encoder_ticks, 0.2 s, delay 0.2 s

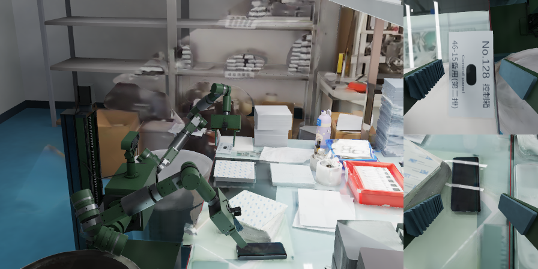R joints 68 46 -44 -67 125 82 3, 590 -538 80, 57 10 -82, 16 -99 0, 86. L joints -49 40 3 -83 -141 108 43, 473 390 31, 0 -42 -91, -100 8 -4, 86. Torso joints 155. Base. Camera 618 -1776 873, -11 93 -34, 99 12 0
2827,2569,1546,1284,3465,2981,2088,86,1485,2502,2082,1101,448,3282,2534,86,155,0,0,2048

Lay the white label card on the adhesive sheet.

2827,2569,1546,1284,3465,2981,2088,86,1487,2497,2081,1094,448,3278,2534,86,155,0,0,2048
